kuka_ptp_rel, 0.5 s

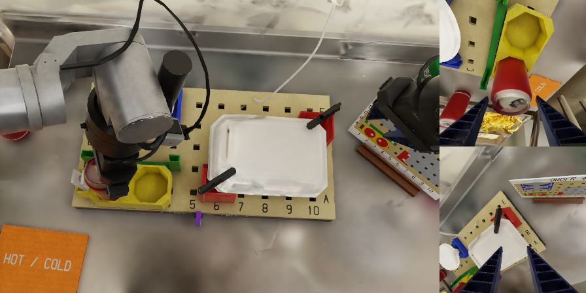R joints -66 -80 37 -107 -90 85 -6, 425 -254 241, 33 11 -94, -59 -76 -29, 39. L joints -105 56 -92 -99 101 90 94, 346 195 159, -10 25 -96, -94 -35 1, 75. Camera 149 13 857, 34 -2 -94, 5 -100 3

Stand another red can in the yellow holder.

R: GRIP(40.3)
L: PTP_REL {A1 -4.09, A2 8.93, A3 0.34, A4 1.53, A5 1.56, A6 2.61, A7 -14.11}
L: GRIP(88.0)
